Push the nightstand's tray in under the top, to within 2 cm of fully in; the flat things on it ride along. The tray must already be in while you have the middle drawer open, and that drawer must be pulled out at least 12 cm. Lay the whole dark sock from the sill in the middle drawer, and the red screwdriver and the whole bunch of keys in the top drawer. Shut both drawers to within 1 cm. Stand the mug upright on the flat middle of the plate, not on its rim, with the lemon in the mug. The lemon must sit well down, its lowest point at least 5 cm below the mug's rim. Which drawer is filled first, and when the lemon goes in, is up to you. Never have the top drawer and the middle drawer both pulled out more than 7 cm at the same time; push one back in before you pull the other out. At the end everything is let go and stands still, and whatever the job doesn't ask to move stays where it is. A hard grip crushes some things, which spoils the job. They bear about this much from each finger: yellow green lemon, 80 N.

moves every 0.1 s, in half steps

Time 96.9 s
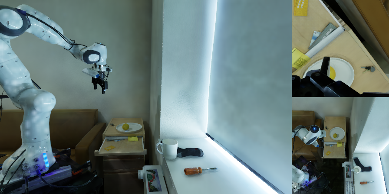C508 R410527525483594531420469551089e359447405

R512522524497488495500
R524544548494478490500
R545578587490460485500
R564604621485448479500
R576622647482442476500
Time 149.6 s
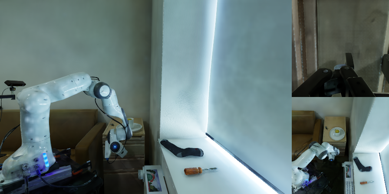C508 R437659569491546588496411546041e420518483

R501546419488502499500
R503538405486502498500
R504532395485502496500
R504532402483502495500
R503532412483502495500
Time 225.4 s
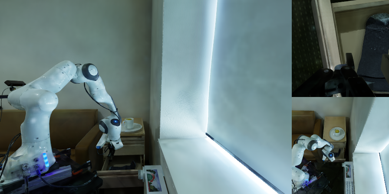C508 R431657517481593531509470595040e398494490

R519524422544482498500
R536558421557480497500
R551598421564476493500
R561634413565476489500
R551666441552478485500
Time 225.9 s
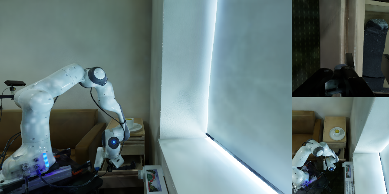C508 R434666500478578558494439579040e415503482

R536686475540480484500
R515684512527482485500
R498674539520482487500
R494636559515488492500
R499600566512496495500
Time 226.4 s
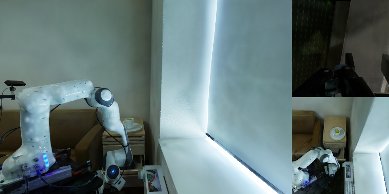C508 R435693500479570568481429568040e425532478

R506560562509502498500e498566491
R510534555506504500500e503538490
R512522547504506499500
R513516543504508501500
R510514561506512502500
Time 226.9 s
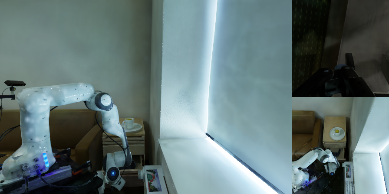C508 R434697508479569570480427566040e423538479

R508514585508514502500
R506512616508516502500
R502512635510516503500
R501512648510516503500
R502512652509516505500
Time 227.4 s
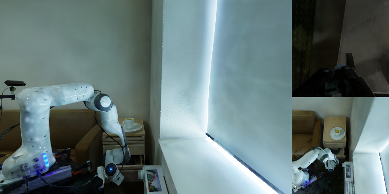C508 R432698524485567573484426565040e421538481

R501512654509516505500
R502512652509518507500
R502514650511518507500
R503514648511518507500
R505514632511516505500
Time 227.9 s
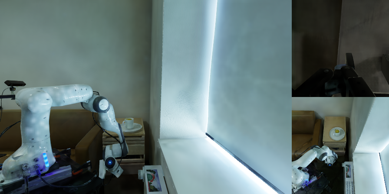C508 R430698547490565576490424564040e415542486

R507514618509514505500
R510514594507512504500
R510514575505510505500
R512514561505508505500
R512514555503508505500
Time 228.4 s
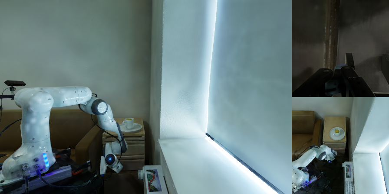C508 R429698560492563577491422563040e410546488

R512514553503508505500
R512514555503508505500
R512514547503506505500
R513514537505506504500
R513514528505506504500
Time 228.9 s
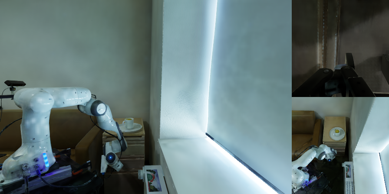C508 R429698565493563577492423563040e409548489

R512512524505506505500
R514504502503506505500
R516498479503506505500
R518486455501504502509
R519474432499504502509
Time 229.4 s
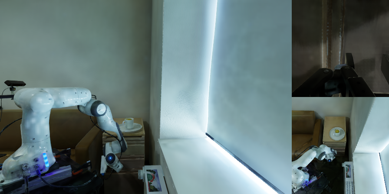C508 R429699562493564576494423564044e409547488

R521450415498504501532
R521426408496502499524
R519414414496502499540
R516410419496502499528
R509428444498502499517
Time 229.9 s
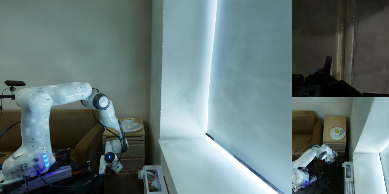C508 R432692548494568573495427568086e415536487

R505448466501500498505
R502466484
R502478492
R504486495
R505486497
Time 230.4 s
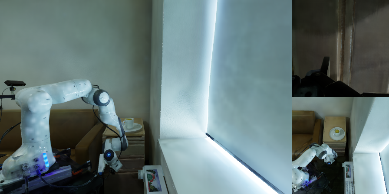C508 R431688545493568573495427568089e416530487

R509486498
R509488498
R508490500
R504494499
hold
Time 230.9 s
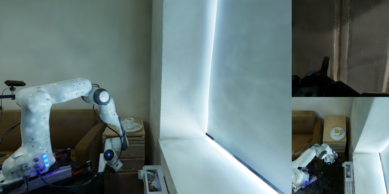C508 R432686545494567574494426567089e416529486

hold
R498504501
R498504501
R499504502
R499504502
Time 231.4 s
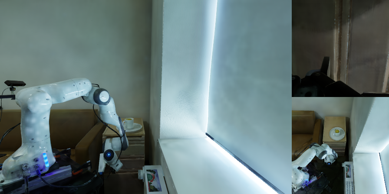C508 R432686544494567574494426567089e417529486

R499504502
R499504502
R499504502
hold
hold
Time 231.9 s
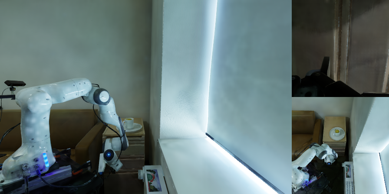C508 R432686544494567574494426567089e417529486

hold
hold
hold
hold
hold
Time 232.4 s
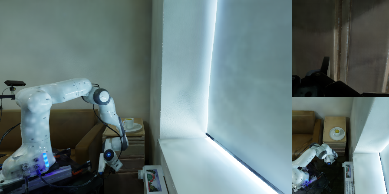C508 R432686545494567574494426567089e417529486

done
